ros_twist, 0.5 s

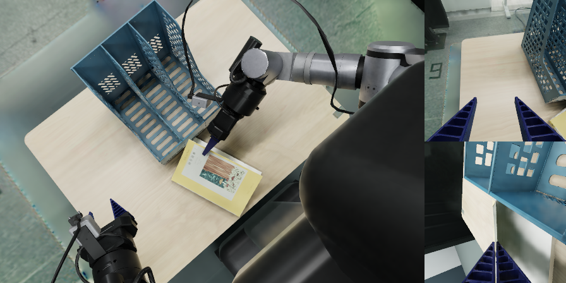R 280 19 85, -10 82 -56, 22 -53 -82, 4. L 317 291 209, 80 -11 -58, -14 -99 0, 53. Camera 170 86 978, 13 -11 -99, -65 -76 0

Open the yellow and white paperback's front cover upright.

right_twist: {linear: {x: -0.052, y: 0.011, z: 0.000}, angular: {x: -0.01, y: 0.01, z: -0.30}}
right_gripper: {position: 0.000}
left_twist: {linear: {x: 0.000, y: 0.000, z: 0.000}, angular: {x: 0.00, y: 0.00, z: 0.00}}
left_gripper: {position: 0.052}
